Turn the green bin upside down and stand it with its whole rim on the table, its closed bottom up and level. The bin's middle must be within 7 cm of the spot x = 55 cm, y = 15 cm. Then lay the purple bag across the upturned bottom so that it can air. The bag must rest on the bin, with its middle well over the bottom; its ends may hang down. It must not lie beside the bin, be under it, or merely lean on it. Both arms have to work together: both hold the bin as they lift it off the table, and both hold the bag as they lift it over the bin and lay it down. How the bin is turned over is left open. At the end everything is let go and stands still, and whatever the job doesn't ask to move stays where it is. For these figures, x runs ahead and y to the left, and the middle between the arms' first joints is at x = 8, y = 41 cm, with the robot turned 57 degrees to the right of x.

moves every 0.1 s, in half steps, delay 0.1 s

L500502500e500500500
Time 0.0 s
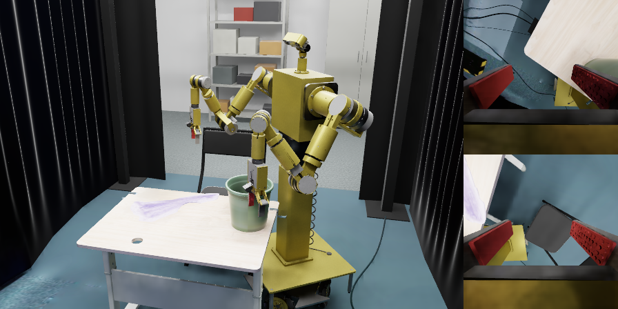C520 R444687812498600500468499595085e483659837 L522690606498600499463500593085e569660612

R504502500 L506510502503504499500e504504500
R504502500 L506514507505510498500e508506501
L509520510508514496500e508508501
L510524514512518496500e511510504
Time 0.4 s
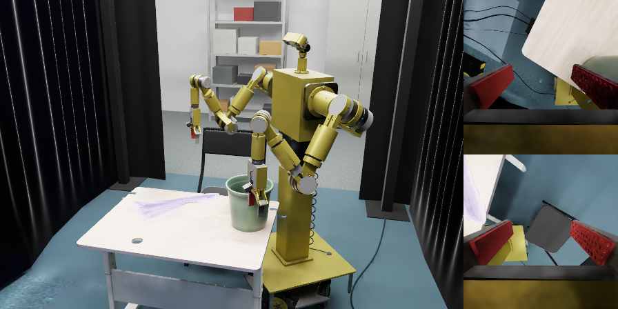C520 R444687812498600500468499595085e483658837 L522692607498600502468498595084e570661612

L511530517514522497500e513512505
L511532521516526497500e518514504
L514536526518528498500e519516507
L515538529521530501500e522518508
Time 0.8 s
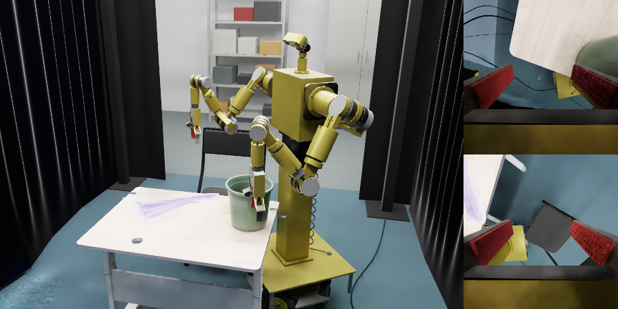C520 R444687812498600501468499595085e483658837 L523698613501599515489485598084e573664614

L516538532523532502500e524518509
L516538536524534505500e524518509
L515538540527534508500e526520512
L517538540528534510500e527520512
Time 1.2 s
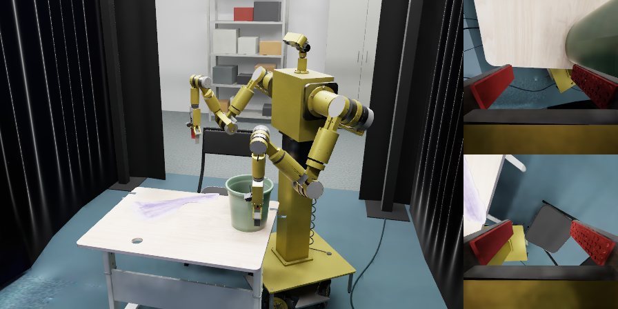C520 R444687812498600501468499595085e483658837 L525706622503594533517467593084e577668616

L517536540527534512500e529520513
L516532542528532517500e529520513
L516528544531530520500e531520514
L514526542530528522500e531518514
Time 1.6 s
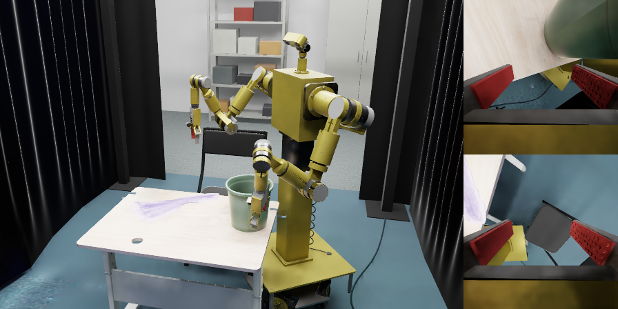C520 R444687812498600501468499595085e483658837 L527712632501585553546453575084e583672619

L512524541529526526500e531518514
L511520540528524528500e531518514
L510516536527522529500e531516514
L507514533524518533500e530516516
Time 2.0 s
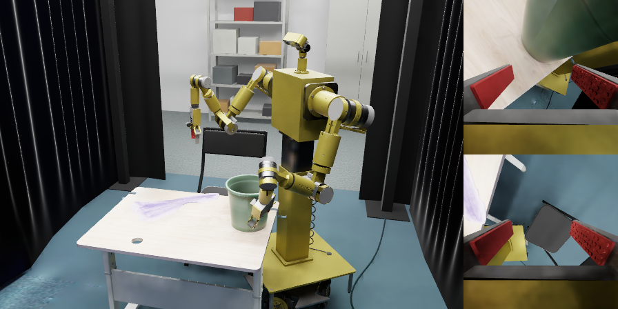C520 R444687812498600501468499595085e483658837 L528715641496573568568452555084e588675622

L505512527522514532500e532514516
L505510526522510532500e531514514
L503506520520508533500e530512516
L503506516516506532500e529510515
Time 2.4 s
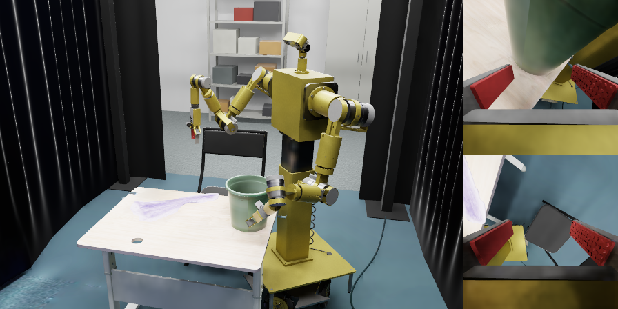C520 R444687812498600501468499595085e483658837 L527716648487558581585465539084e594678625

L502504511514502531500e529510515
L504504508512500530500e527510514
L502504505509500527500e526508512
L501502503508498524500e522506508
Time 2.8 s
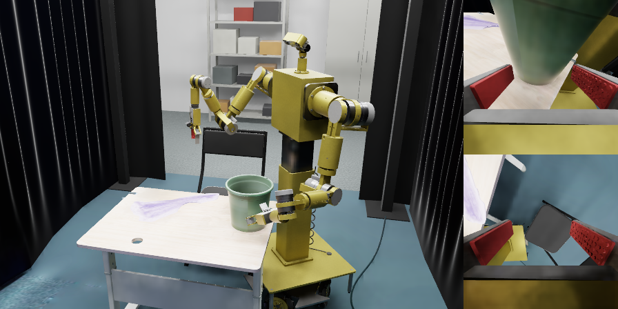C520 R444687812498600501468499595085e483658837 L526715651475543587593486534084e600680629

L501502498508496520500e518506509
L503504499504498517500e514504507
L503504499501498513500e513504505
L503504497501498509500e512502502
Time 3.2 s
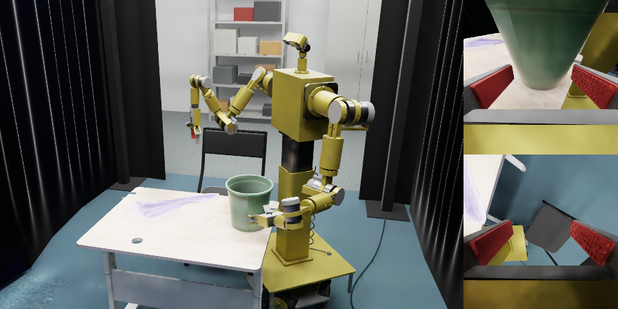C520 R444687812498600501468499595085e483658837 L525715651468535588594498535084e602681630

L505504498e508502501
L505504498e504500500
L505504498
L505504498
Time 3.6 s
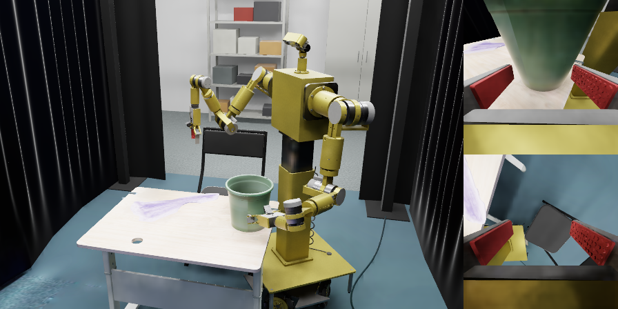C520 R444687812498600501468499595085e483659837 L526715651467534588593500536084e603681631

L505504498
L503504499
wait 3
R500504494e503502499
R503518475494504498500e507508498
R509534452489508496500e514516497
R516548429486510493500e521522495
R526560407481512489500e526526493
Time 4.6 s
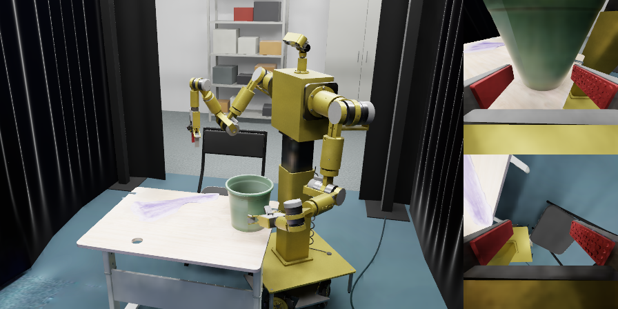C520 R446693802500600493473507596085e486662836 L526715651467534588593500536084e603681631

R539568389477516483500e535532492
R554572373474522478500e540534489
R569570361472526472500e546536492
R584568354471530468500e552538492
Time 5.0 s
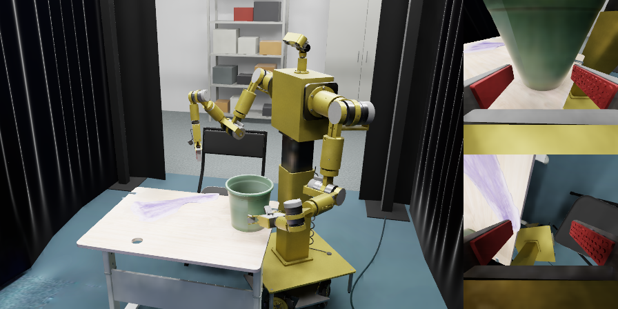C520 R454707778511596475490527596085e493668834 L526715651467534588593500536084e603681631

R596560352472534462500e557538491
R605548351472536455500e559536490
R608536354474540450500e561534491
R608526361477542447500e563532491
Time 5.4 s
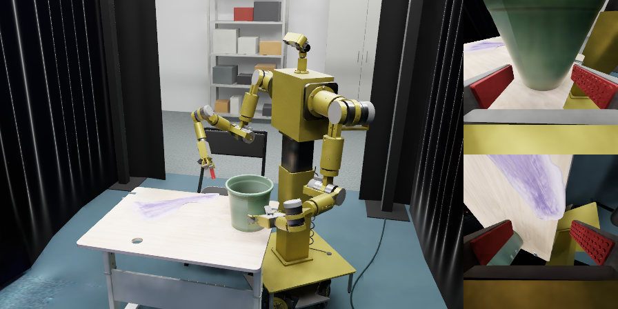C520 R475718744528581448527545585085e505676832 L526715651467534588593500536084e603681631

R603514372480540444500e563528491
R595504384483540442500e560524493
R583500399487538444500e560520495
R571496413490534447500e553516494
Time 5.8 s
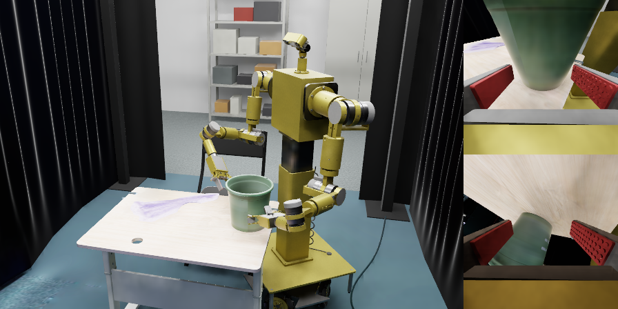C520 R498721713537554425574532559085e519682831 L526715651467534588593500536084e603681631

R556494425493532450500e549514495
R546494440495528456500e542510496
R534494455496522464500e535508498
R524498470496514475500e526504499
